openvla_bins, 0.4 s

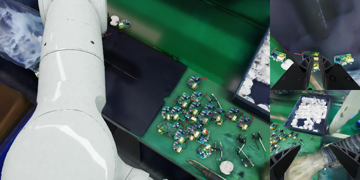R 555 204 540, 18 -17 97, 94 31 -12, 89. L -168 -231 920, -5 23 97, -85 51 -16, 19. Camera 805, 0 -37 -93

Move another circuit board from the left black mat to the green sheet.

128 128 128 128 128 128 253 177 166 87 129 127 124 0
